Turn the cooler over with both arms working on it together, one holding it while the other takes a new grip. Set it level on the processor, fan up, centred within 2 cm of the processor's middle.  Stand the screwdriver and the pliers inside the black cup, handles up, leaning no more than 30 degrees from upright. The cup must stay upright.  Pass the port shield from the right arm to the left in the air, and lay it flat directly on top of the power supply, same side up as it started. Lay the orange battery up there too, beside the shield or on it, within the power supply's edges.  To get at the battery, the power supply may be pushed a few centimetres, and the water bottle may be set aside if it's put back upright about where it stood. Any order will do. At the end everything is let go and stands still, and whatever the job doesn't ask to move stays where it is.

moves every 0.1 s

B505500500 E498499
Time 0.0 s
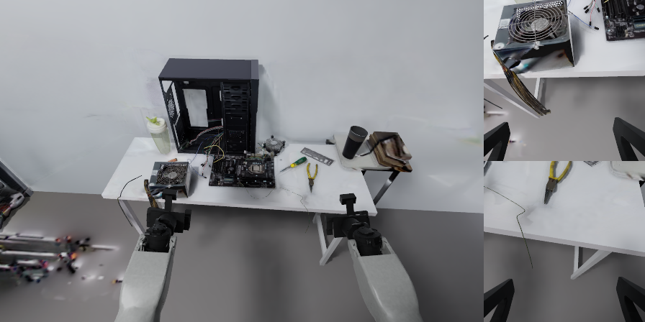C547 R588688363505563577599485505089e585654213 L440684363488560579599516503090e453654212 E500547

L501501498 B510500500
L501501499 B515500500
L501501499 B518500500
L501501498 B519500500
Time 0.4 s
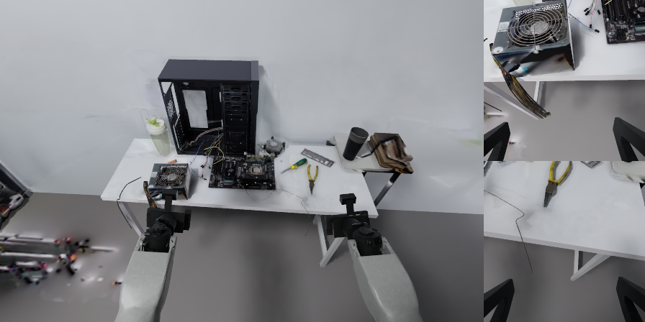C546 R585687362507563577599485503089e579654212 L437684365490560579599516501090e447654213 E500547

L501501498 B520500500
B520500500
B520500500
B520500500
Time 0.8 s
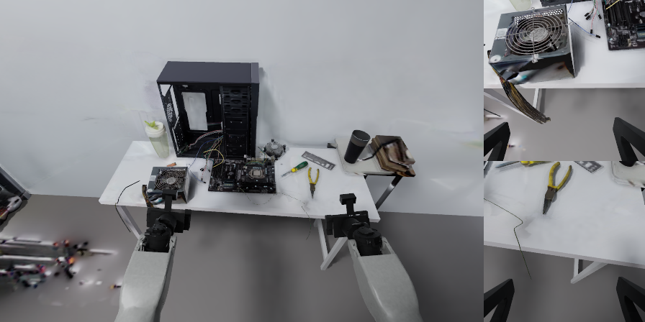C546 R589684362508563577599485502089e581651211 L441681366490560580599516500090e449651214 E500547

B520500500
B520500500
B520500500
B520500500
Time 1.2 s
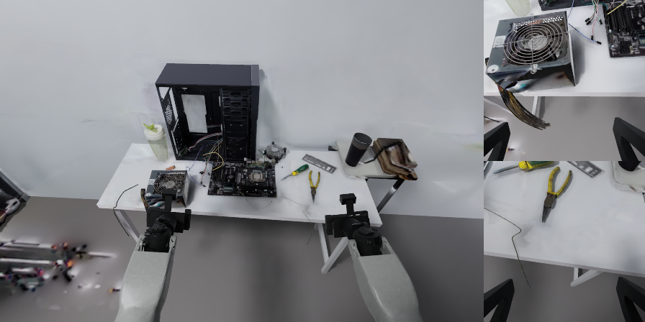C546 R586689360507563577599485503089e580656210 L438685363490560579599516501090e448656211 E500547

B520500500
B520500500
B520500500
B520500500
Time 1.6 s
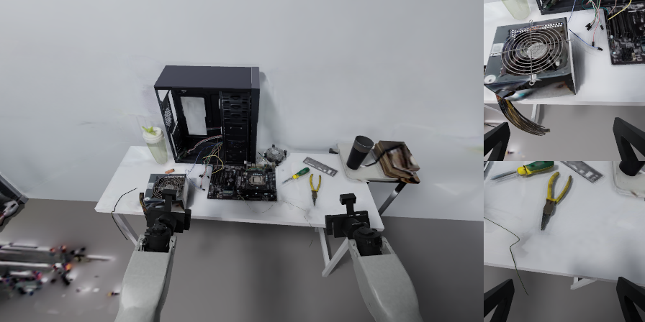C545 R584682365506563577599485504089e579649214 L436678366489560579599516502090e448649215 E500547

B520500500
B520500500
B520501500
B520501500
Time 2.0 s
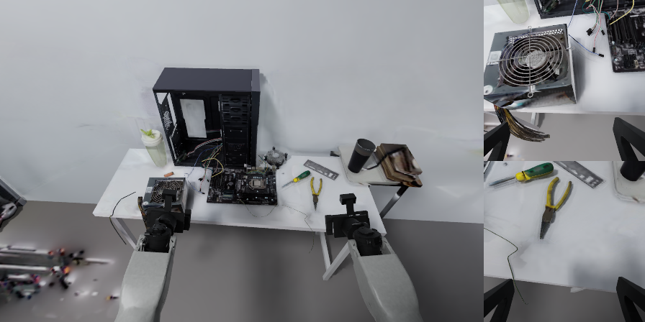C546 R588687362506563577599485504089e583654212 L440683363489560579599516502090e451654212 E500547

B519500500
B519500500
B519501500
B520501500
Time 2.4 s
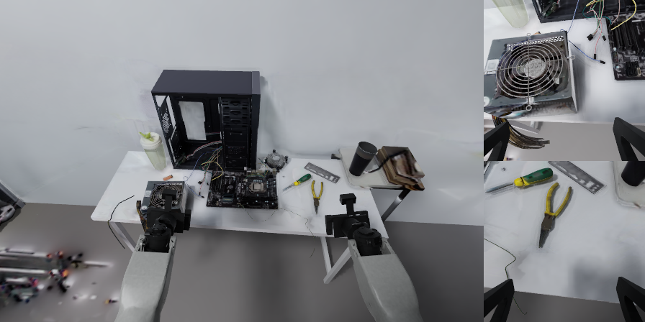C546 R593690363507563577599485503089e587656213 L446686366490560579599516501090e456656214 E500547

B520501500
B520501500
B520501500
B520501500
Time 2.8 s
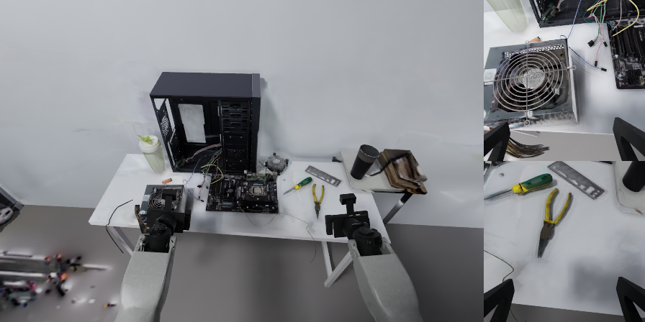C546 R588684364507563577599485503089e583651214 L441680366489560579599516501090e451651215 E500547

B520501500
B520501500
B520501500
B520501500
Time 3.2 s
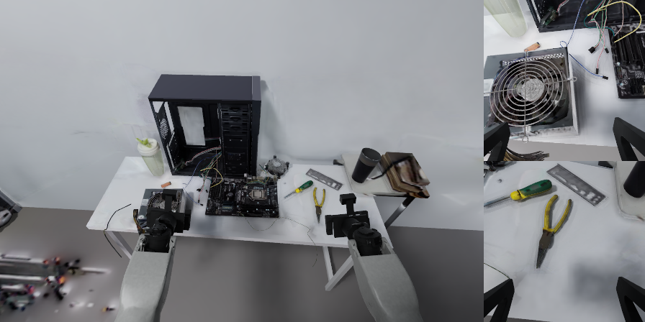C546 R588685363507563577599485503089e582652213 L440682366490560579599516501090e450652214 E500547

B520501500
B520501500
B520501500
B520501500
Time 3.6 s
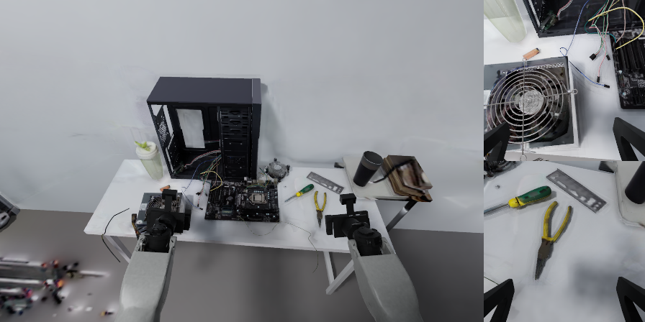C547 R590688359507563577599485503089e583655209 L442684362490560579599516501090e451655211 E500547

B520501500
B520501500
B520501501
B520501501
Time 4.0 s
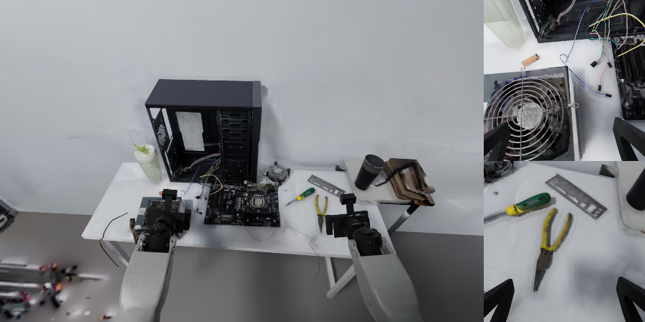C547 R587687361506563577599485504089e582653211 L439683363489560579599516502090e450653211 E500547

B520501500
B520501500
B520501500
B520501500
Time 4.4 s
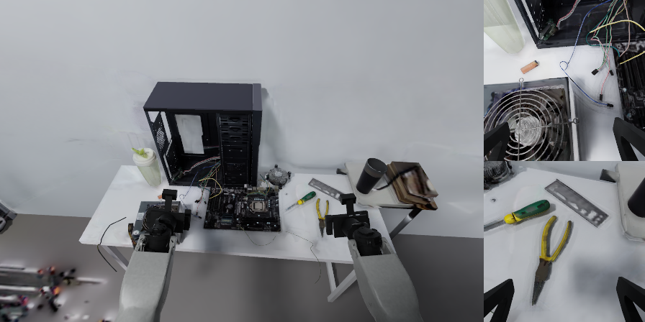C546 R584688360507563577599485503089e579654210 L437684362490560579599516501090e447654211 E500547

B520501500
B520501500
B515501500
B510501500
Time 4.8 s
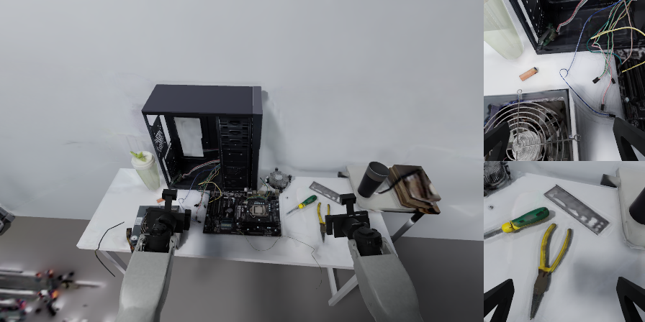C546 R587686361507563577599485503089e581653210 L439682363490560579599516501090e449653212 E500547

B505501500
hold
hold
R500500495 L500500496 B506501500
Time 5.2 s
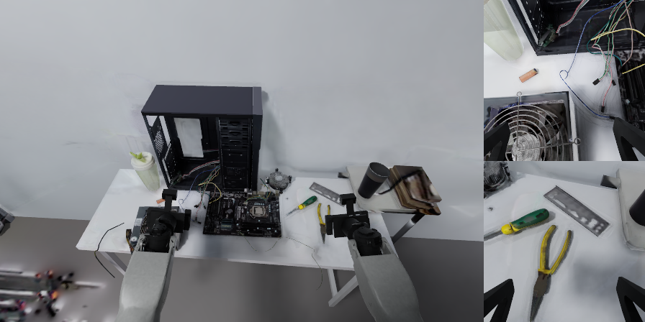C546 R587686361507563577599485503089e581653210 L439682363490560579599516501090e449653211 E500547

R500500490 L500500490 B511501500
R500501486 L500501487 B516501500
R500502486 L500502486 B519501500
R501501486 L499501487 B520501500
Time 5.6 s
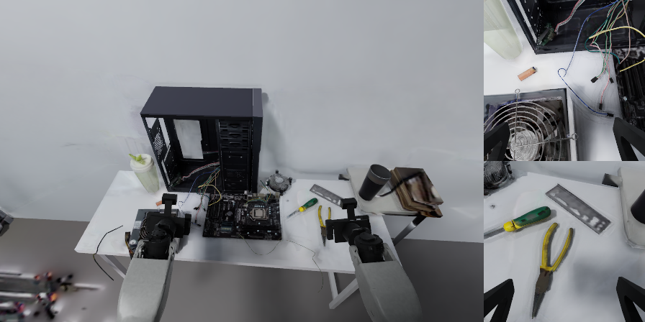C545 R587684360506563577599485504089e583651210 L441680362490560579599516501090e451651211 E500547

R501500486 L498500487 B520501500
R501501486 L499501487 B520501500
R501501486 L499501486 B520501500
R501501486 L499501486 B520501500
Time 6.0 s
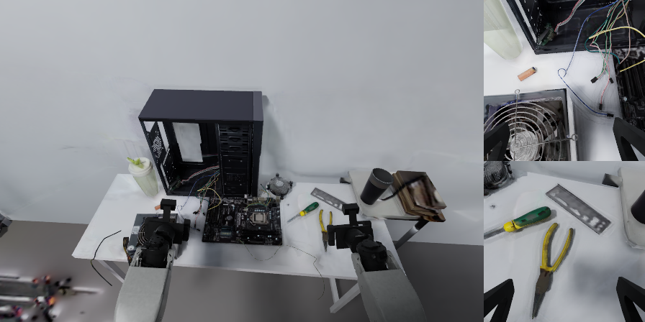C546 R589684356507563577599485504089e583650206 L442680359490560579599516500090e451650207 E500547

R502501486 L498501487 B520501500
R501501486 L499501487 B520501500
R501500487 L499500487 B520501500
R501500487 L499500486 B520501500
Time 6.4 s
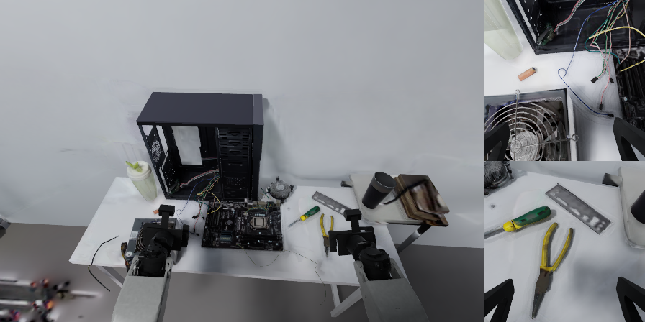C546 R586687348507564577599485504089e582653198 L440683350490560579599516500090e449653199 E500547

R501500487 L499501487 B520501500
R501500486 L499501487 B520501500
R501501486 L499500487 B520501500
R501501486 L499500487 B520501500
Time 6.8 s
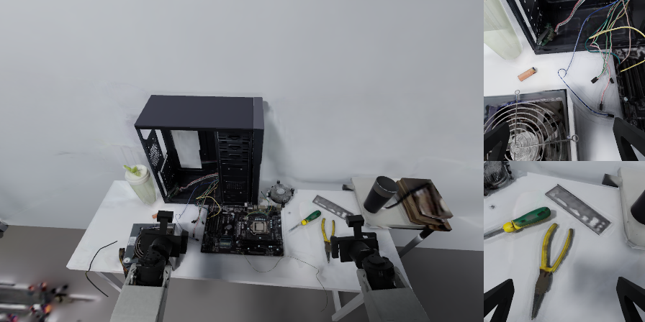C547 R586687344507564577599485503089e581652193 L439683346490560579599516500090e448652195 E500547

R501501486 L499500487 B520501500
R501500486 L499501486 B520501500
R501500486 L498500486 B520501500
R501500487 L499501487 B520501500
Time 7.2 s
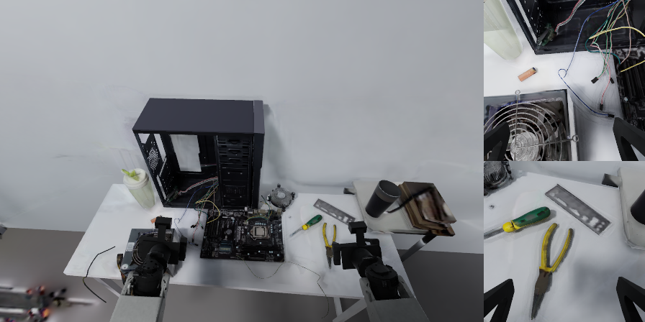C546 R589686338507564577599485503089e584649188 L442682340490560579599516500090e451650189 E500547

R501500487 L499501487 B520501500
R501500487 L499500487 B520501500
R501500486 L499500487 B520501500
R500501486 L499501486 B520501500
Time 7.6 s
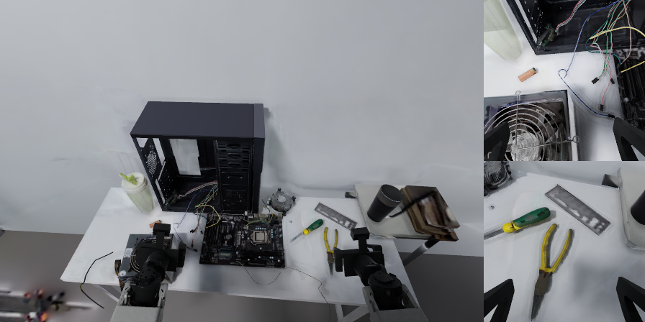C546 R588685332508564577599485502089e581647182 L441681337491560579599516499090e448647185 E500547

R501500486 L500501486 B521501500
R501500486 L499501486 B521501500
R501500487 L500500487 B520501500
R501501487 L500500487 B520501500
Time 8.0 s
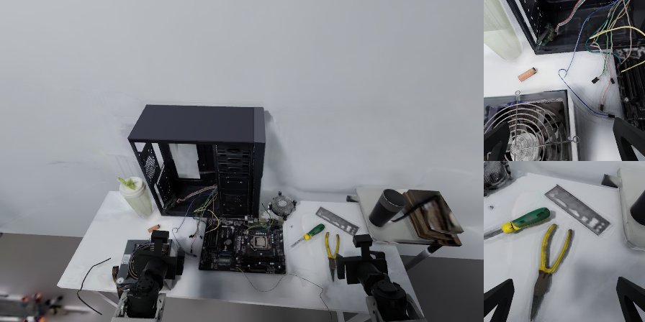C546 R588689327507564577599485504089e583649177 L441685329490560579599516500090e450650178 E500547

R501500486 L500500487 B520501500
R501500486 L499501486 B520501500
R500500486 L499501486 B520501500
R500500486 L499500487 B520501500
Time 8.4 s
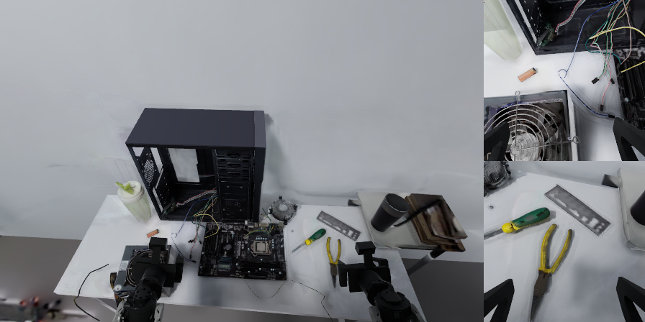C546 R588687323507564577599485503089e582646173 L441684326490560579599516500090e449647174 E500547

R500500487 L500500487 B520501500
R500501486 L499501487 B520501500
R501501486 L499501486 B520501500
R501500486 L499501486 B520501500
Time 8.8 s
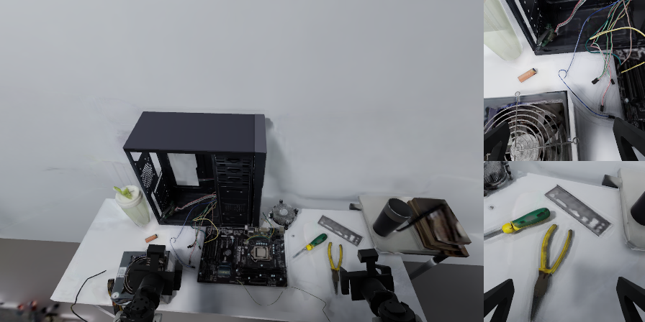C547 R587688317506564577599485504089e582645167 L440684319490560579599516501090e450645167 E500547

R501500486 L500500487 B520501500
R500500486 L500500487 B520501500
R500500486 L499500487 B520501500
R500500487 L499501486 B520501500
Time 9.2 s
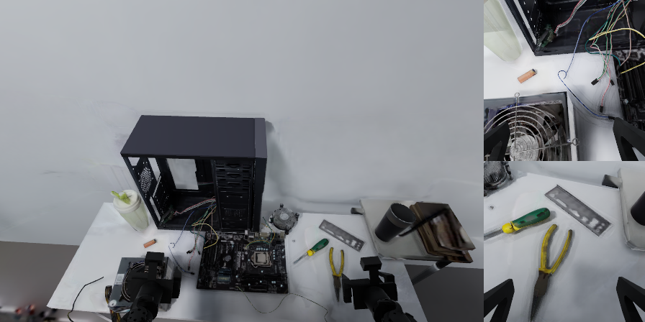C546 R588686312507564577599485503089e582641162 L441682315491560579599516499090e450641164 E500547

R501500487 L499501486 B520501500
R501500486 L500501486 B520501500
R500500486 L499500487 B520501500
R500500486 L499500487 B520501500
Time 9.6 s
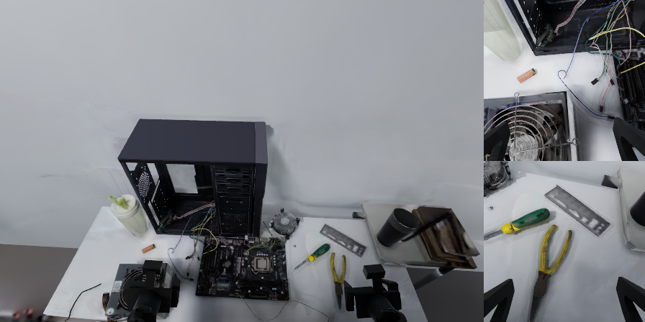C547 R584689305507563577599485503089e578641155 L438685307491560579599516500090e447642156 E500547

R500500486 L499500487 B520501500
R501500491 L500501491 B515501500
R501501496 L499501496 B510501500
B506501500
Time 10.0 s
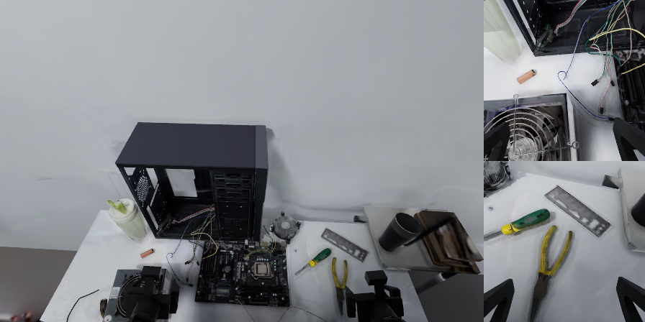C547 R582688299507564577599485503089e575638150 L436685303491560579599516499090e444639152 E500547

hold
hold
hold
E500587
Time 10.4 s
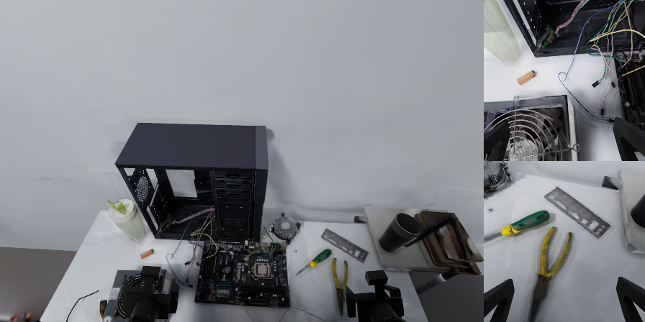C546 R591686304506564577599485504089e585636154 L444682306490560579599516501090e455637155 E500547

E500587
E500544
hold
hold
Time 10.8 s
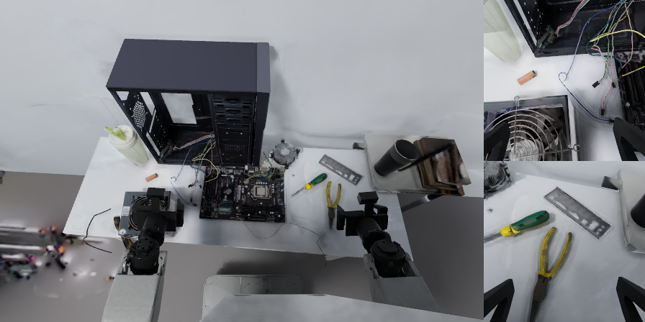C563 R590680300507563577599485503089e585630152 L443676303490560579599516500090e453630152 E500564

hold
R496501510499492500500
R492502520498484500500
R493500528498480499500
R496500529498481498500
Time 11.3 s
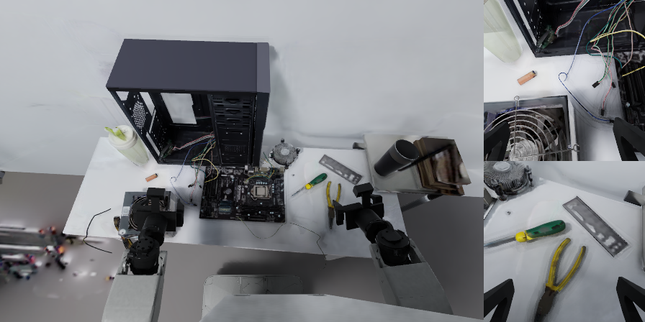C563 R587680307491565576596487523089e597631159 L443676303490560579599516500090e453630152 E500564

R493502527498481499500
R492503526498481499500
R495502527498481499500
R495501528498481499500
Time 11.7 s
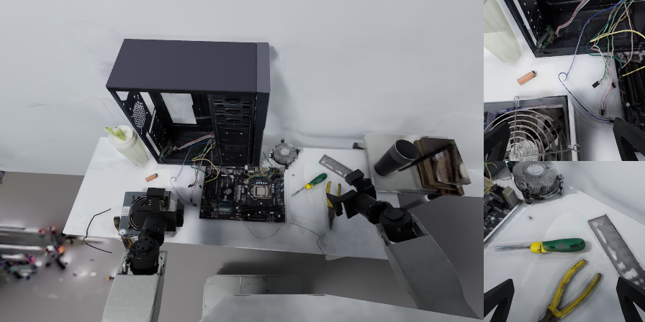C563 R582682316470567568587489548089e613632173 L443676303490560579599516500090e453630152 E500564

R495501529499481499500
R495502528499481499500
R496502528499481499500
R497502529499481498500
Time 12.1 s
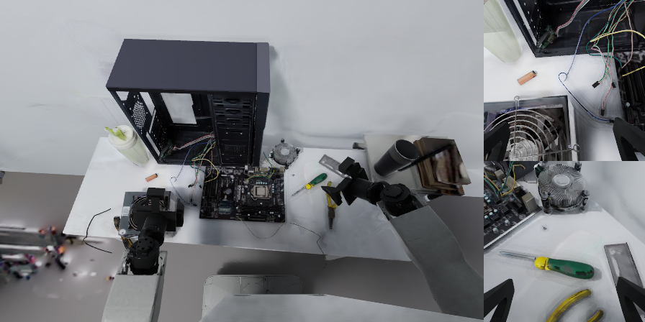C563 R578684326452568555570492571089e625630190 L443676303490560579599516500090e453630152 E500564

R497502530499482498492
R497502529499483499492
R501500522499489499500
R501500522499489498492
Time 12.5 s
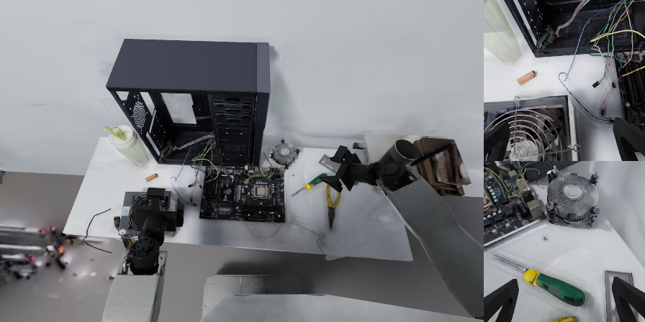C563 R575685334442569542554494584080e630629207 L443676303490560579599516500090e453630152 E500564

R497505519499486499492
R497503518499488499495
R500500523500489499491
R501500516500492499491
